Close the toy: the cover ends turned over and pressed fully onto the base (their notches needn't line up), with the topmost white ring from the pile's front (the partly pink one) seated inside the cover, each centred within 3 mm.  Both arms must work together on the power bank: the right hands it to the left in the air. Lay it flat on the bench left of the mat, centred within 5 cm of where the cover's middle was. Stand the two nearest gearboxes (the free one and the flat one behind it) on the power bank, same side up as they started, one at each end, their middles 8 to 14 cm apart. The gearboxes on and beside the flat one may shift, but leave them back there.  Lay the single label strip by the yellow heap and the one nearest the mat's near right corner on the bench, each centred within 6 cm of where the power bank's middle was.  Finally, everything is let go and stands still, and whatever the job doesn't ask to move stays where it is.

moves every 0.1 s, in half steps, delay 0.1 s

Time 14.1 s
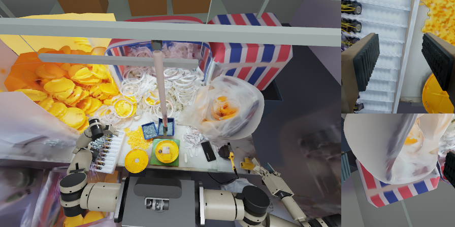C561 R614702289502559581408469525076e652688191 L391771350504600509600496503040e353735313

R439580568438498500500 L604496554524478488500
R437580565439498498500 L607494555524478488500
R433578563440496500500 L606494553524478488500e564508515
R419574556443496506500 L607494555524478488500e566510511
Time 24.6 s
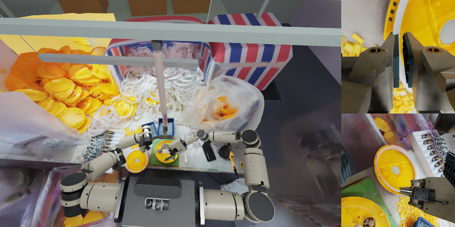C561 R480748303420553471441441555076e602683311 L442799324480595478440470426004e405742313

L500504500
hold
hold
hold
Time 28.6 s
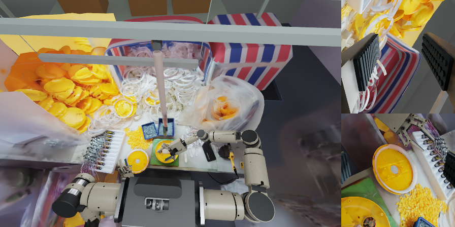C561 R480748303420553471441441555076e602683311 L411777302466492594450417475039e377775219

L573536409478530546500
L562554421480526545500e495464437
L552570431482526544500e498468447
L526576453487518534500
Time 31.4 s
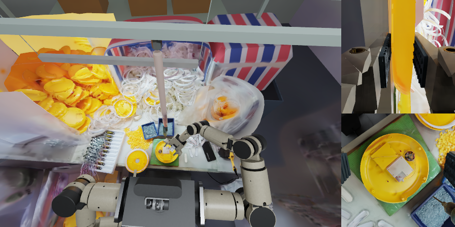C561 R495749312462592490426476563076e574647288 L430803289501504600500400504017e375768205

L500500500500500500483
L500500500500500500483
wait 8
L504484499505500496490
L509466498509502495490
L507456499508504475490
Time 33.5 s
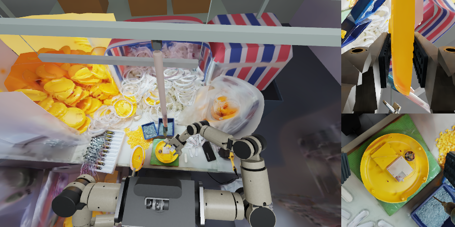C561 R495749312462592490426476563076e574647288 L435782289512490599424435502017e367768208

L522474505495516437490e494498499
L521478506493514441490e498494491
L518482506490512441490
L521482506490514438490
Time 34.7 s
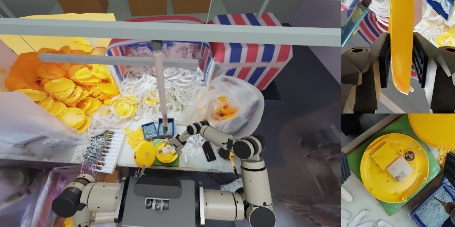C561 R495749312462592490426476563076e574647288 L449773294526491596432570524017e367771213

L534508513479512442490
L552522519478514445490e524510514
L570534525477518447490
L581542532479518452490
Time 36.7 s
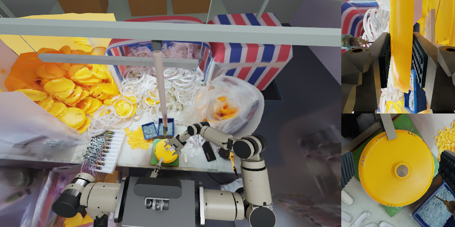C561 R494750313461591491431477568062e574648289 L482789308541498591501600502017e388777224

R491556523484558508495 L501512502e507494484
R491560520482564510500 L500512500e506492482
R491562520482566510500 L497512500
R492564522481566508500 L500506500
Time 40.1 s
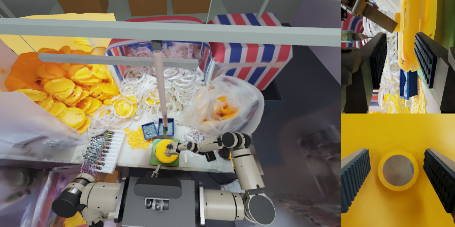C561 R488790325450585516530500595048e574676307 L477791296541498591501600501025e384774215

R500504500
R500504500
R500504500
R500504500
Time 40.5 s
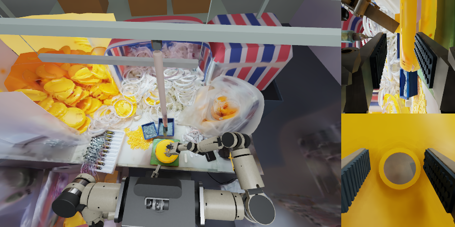C561 R488790325450585516530500595048e574677307 L477791296541498591501600501025e384774215

R500504500
R500504500
R501504502
R501504502
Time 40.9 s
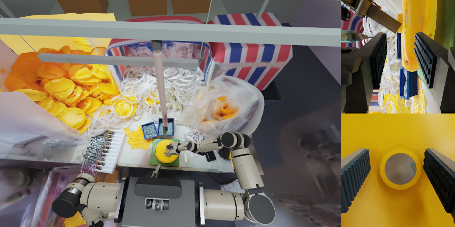C561 R488791325450585516530500595048e575678307 L477791296541498591501600501025e384774215

R498504501
hold
hold
hold
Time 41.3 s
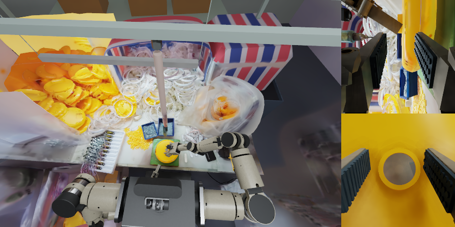C561 R488791325449585516530500595048e574677307 L477791296541498591501600501025e384774215

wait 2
R500482500
R500464500
R516454500500498497527
R531448500502496496527
R567460502505492491519
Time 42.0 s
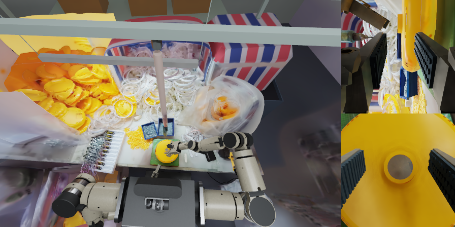C561 R490784325450586515529500596063e575669304 L477791296541498591501600501025e384774215

R597476501504488483500
R609480501503488482500
R612480501506486482500
R614480500506486482500
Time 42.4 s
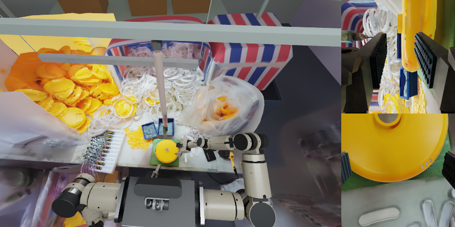C561 R511778324459590513519494598075e582656297 L477791296541498591501600501025e384774215

R614478500506486482500
R614480500506486482500
R614480500504488483500
R610480498504488483500
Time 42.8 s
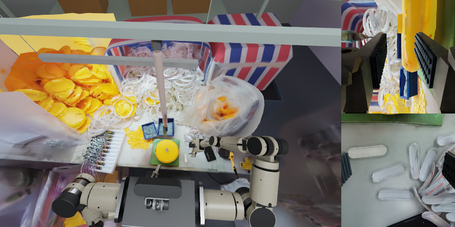C561 R537774323471595512506489599075e590646289 L477791296541498591501600501025e384774215

R610480498506486482500
R590484499504488486500
R572486500503492487500
R551490499501494492500
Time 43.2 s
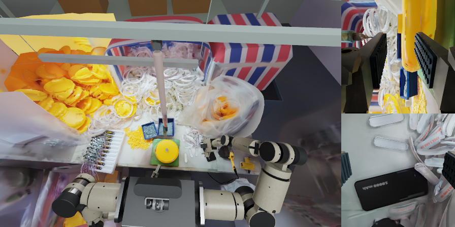C561 R558770322481597513495486599075e596640282 L477791296541498591501600501025e384774215

R531494500502496496500e522496492
R514498501e516500497
hold
hold
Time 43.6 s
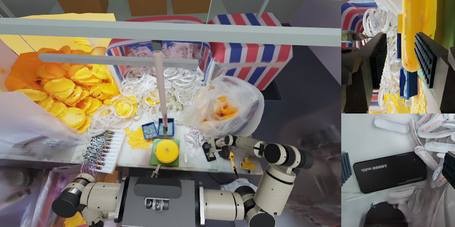C561 R564769322484598514492485599075e599639280 L477791296541498591501600501025e384774215

hold
R509518511507498499460
R516536523516496497460
R528566537526492494460
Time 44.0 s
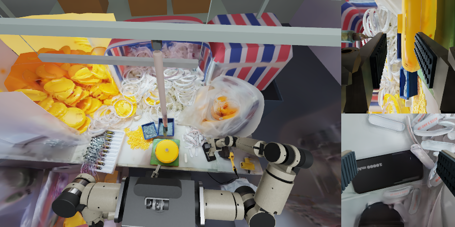C561 R565771325485597518491480598058e601641283 L477791296541498591501600501025e384774215

R538592552538488492460
R536590543533488493467
R531578531526490494480
R523556525519494495500
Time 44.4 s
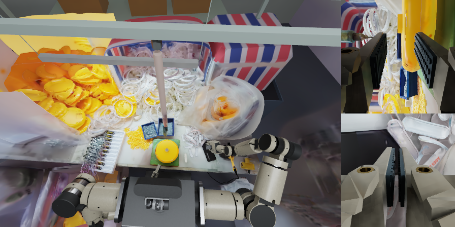C561 R573788336487590542481456588001e607656295 L477791296541498591501600501025e384774215

R515536511510496497500
R505516506504498499500
R500506497
hold
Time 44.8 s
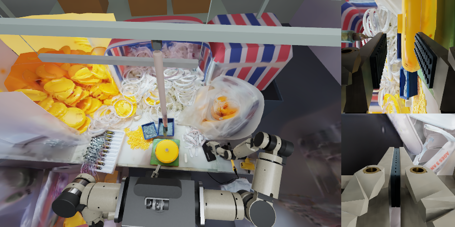C561 R575795339488587548478450584000e608665301 L477791296541498591501600501025e384774215

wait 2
R498502501492490496500
R497506503484480490500
R494506508473466483500
R488508507461456478500
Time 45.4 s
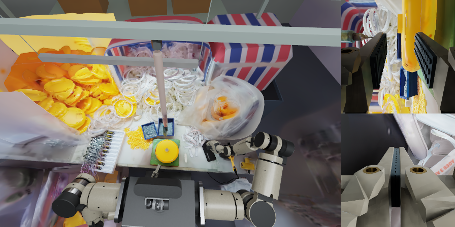C561 R575796338488592537466461586000e606663301 L477791296541498591501600501025e384774215

R489506515464456478500
R489508512465458480500
R491510508475470485500
R492512506484480490500
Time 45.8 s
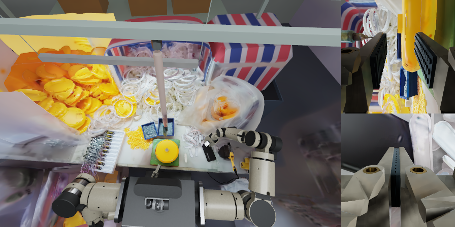C561 R573798339497600506435493576000e597666303 L477791296541498591501600501025e384774215

R495516504491488495500
R497520505
R498512501
hold
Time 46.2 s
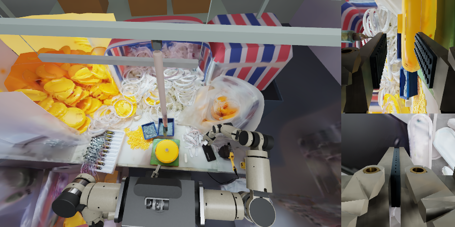C561 R572801340500600500430500571000e593671306 L477791296541498591501600501025e384774215

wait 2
R500502500
R498504501
R498504501
R498504501
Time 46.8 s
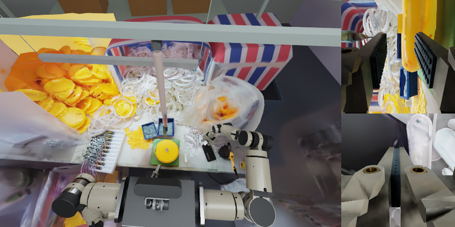C561 R572802340500600500430500571000e593671306 L477791296541498591501600501025e384774215

R498502504
R498500504
R497500503
R497502503
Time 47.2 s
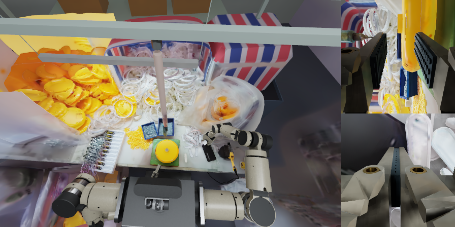C561 R571802341500600500430500571000e593672307 L477791296541498591501600501025e384774215

R498502504
R498500504
R495500504
R495500504
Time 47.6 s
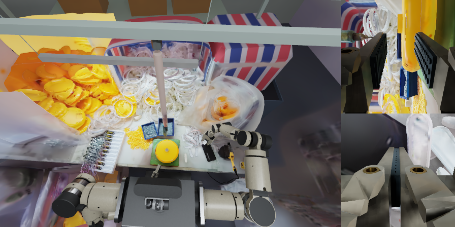C561 R571803342500600500430500571000e592673307 L477791296541498591501600501025e384774215

R498500504
R498500504
hold
R497500503
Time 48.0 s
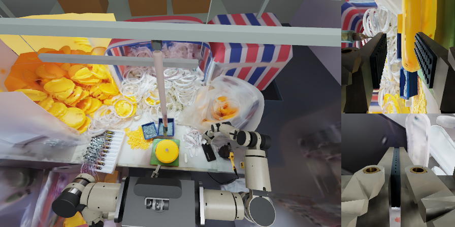C561 R570803343500600500430500571000e592673307 L477791296541498591501600501025e384774215

R495500504
R498500504
R498500504
R495500504
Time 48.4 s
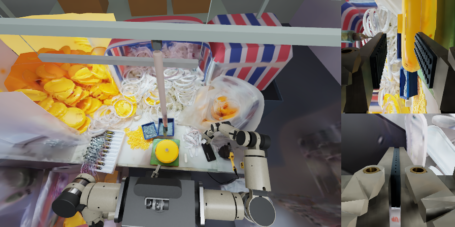C561 R570802343500600500430500571000e591673307 L477791296541498591501600501025e384774215

R497502503
R498502504
R498500504
R497500503
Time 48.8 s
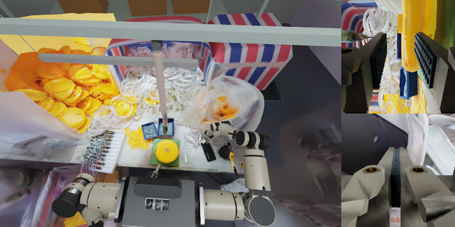C561 R569803344500600500430500571000e591674308 L477791296541498591501600501025e384774215

R497500503
hold
hold
hold
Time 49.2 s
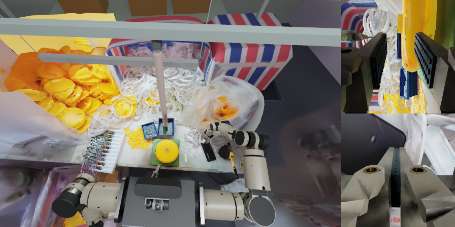C561 R569803345500600500430500571000e591674307 L477791296541498591501600501025e384774215

hold
R502496496507510505500
R505492493510520510500
R512490495523532515500
R514492501535540520500
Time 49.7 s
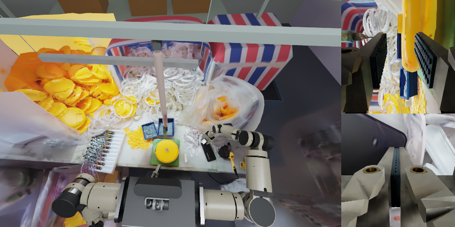C561 R569802344495600508439490578000e595671306 L477791296541498591501600501025e384774215

R516494500538540521500
R517498502536542519500
R513500497528532516500
R510500497523524512500
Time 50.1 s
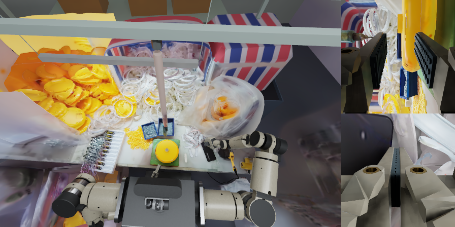C561 R572800346487591539468459585000e605668304 L477791296541498591501600501025e384774215

R504504502514514507500
R501506504504506502500
R499504508
R498502510
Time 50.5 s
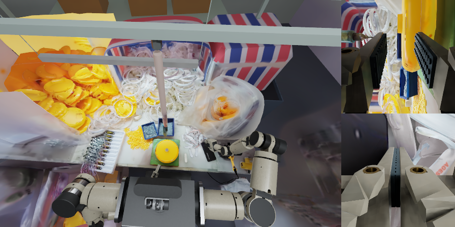C561 R573801346488587548478450584000e606671305 L477791296541498591501600501025e384774215

R499502508
R498502507
R498502504
hold
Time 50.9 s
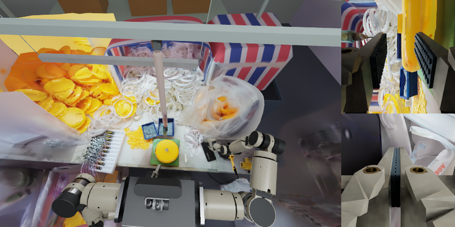C561 R573801348488587549478450584000e606672305 L477791296541498591501600501025e384774215

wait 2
R500502500
R500504500
hold
R500504500
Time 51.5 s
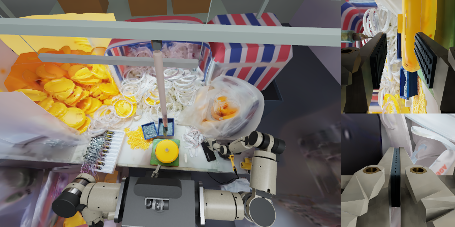C561 R573802348488587548478450584000e606672305 L477791296541498591501600501025e384774215

R500504500
R500504500
hold
R500504500
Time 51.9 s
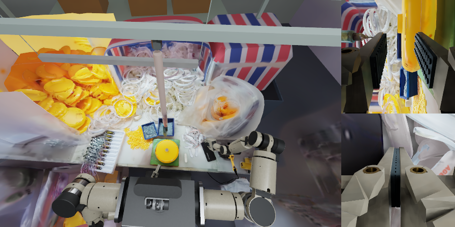C561 R573803348488587548478450584000e606673306 L477791296541498591501600501025e384774215

R500504500
R500504500
R500504500
hold
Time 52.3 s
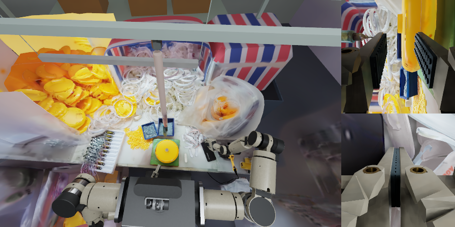C561 R573803348488587548478450584000e606674306 L477791296541498591501600501025e384774215

hold
hold
hold
hold
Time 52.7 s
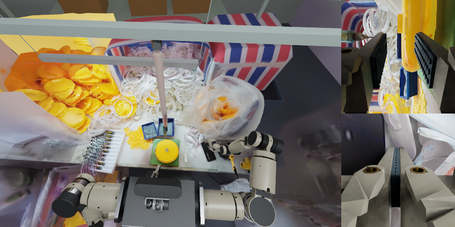C561 R573803348488587548478450584000e606674306 L477791296541498591501600501025e384774215

hold
hold
hold
R503502485497500500500
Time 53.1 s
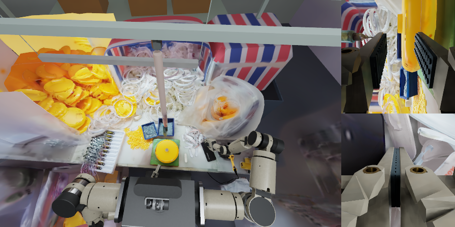C561 R573803348488587548478450584000e606674306 L477791296541498591501600501025e384774215

R506502469493500498500
R510500458490500498500
R512500451487500497500
R512500449487500497500
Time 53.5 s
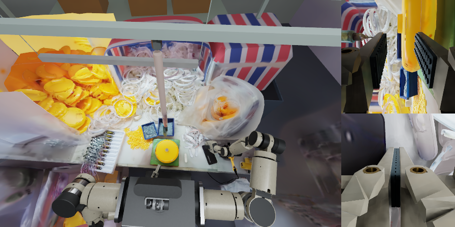C561 R574804341489590543478456587000e606672305 L477791296541498591501600501025e384774215

R511498450490500498500
R512500449489500496500
R513500450489500496500
R512500451489500496500
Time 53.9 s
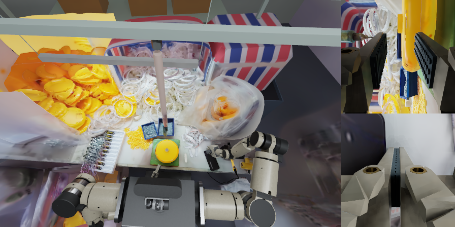C561 R577804329491593535477464590000e605668303 L477791296541498591501600501025e384774215

R511500450489500496500
R509500461492498499500
R507500471493498498500
R504500486e489494499
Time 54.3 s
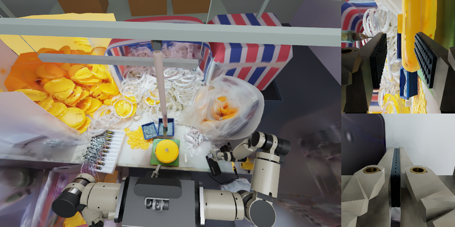C561 R579804319493596528476471593000e605666302 L477791296541498591501600501025e384774215

hold
hold
hold
hold
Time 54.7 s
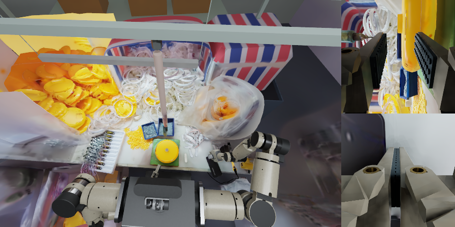C561 R579804318493596527475472593000e604665302 L477791296541498591501600501025e384774215

R498480504
R496462508501502502500
R494466518513518500500
R494476521523532499500
R491486518529538497500
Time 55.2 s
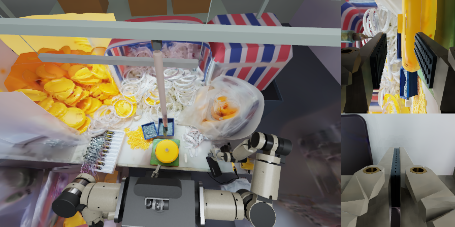C561 R578798322496594534485466593000e598662300 L477791296541498591501600501025e384774215

R490492519533546496500e376538519
R486494511537546498500e360556512
R486492509539544497500
R488494482543530493540
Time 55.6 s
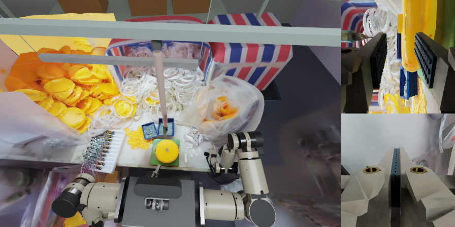C561 R577795327515580558516440579000e574673303 L477791296541498591501600501025e384774215

R489496458549518491540
R494500433548504489532e399696469
R497500417545492486513e464734465
R509510404537486488500
